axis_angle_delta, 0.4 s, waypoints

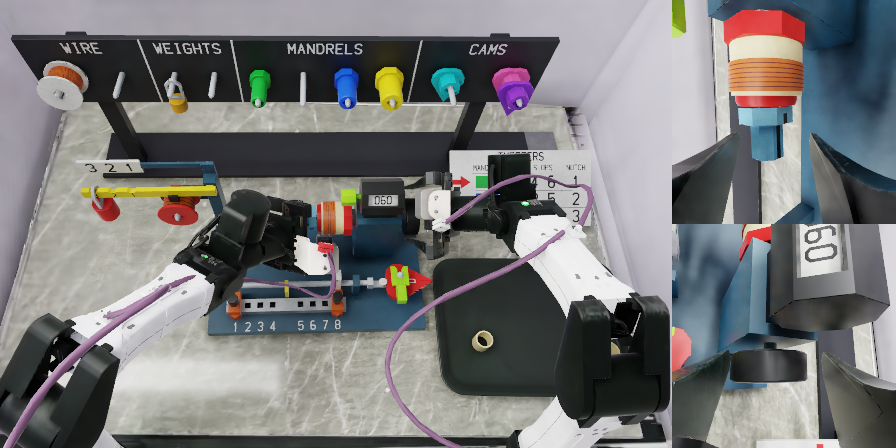R 413 -153 139, 22 88 -41, 87 2 50, 86. L 403 36 126, 50 -68 -53, -72 1 -69, 65. Camera -24 5 951, 46 -3 -89, -2 -100 3

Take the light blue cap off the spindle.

right position: 0.0 -0.2 -0.9; rotation: -0.73 0.28 -0.63 2.3
left position: 0.3 -0.1 0.4; rotation: -0.56 -0.73 0.40 1.1; gripper: 6.5
